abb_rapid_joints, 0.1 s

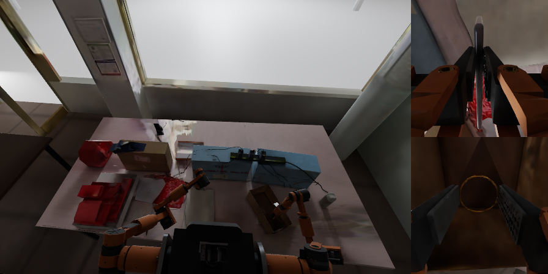R joints 121 -55 -100 -99 42 121 -10, 349 -431 124, 1 0 -100, 43 -90 0, 42. L joints -121 -104 143 -86 -7 110 51, 512 97 173, 19 2 -98, -94 29 -17, 7. Camera -95 13 1419, 66 4 -75, 6 -100 -1
T_ROB_R: MoveAbsJ [121.1,-55.4,-100.2,-99.0,42.1,121.2,-9.7], vmax, fine, tool0;
T_ROB_R: g_MoveTo 41.6;
T_ROB_L: MoveAbsJ [-120.5,-104.0,142.8,-86.3,-7.2,110.0,50.8], vmax, fine, tool0;
T_ROB_L: g_MoveTo 7.4;

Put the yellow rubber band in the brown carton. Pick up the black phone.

T_ROB_R: MoveAbsJ [117.0,-56.0,-102.8,-94.2,39.4,112.3,-11.6], vmax, fine, tool0;
T_ROB_R: g_MoveTo 28.7;
T_ROB_L: MoveAbsJ [-124.1,-106.8,138.6,-79.8,-12.2,110.3,42.9], vmax, fine, tool0;
T_ROB_L: g_MoveTo 0.0;
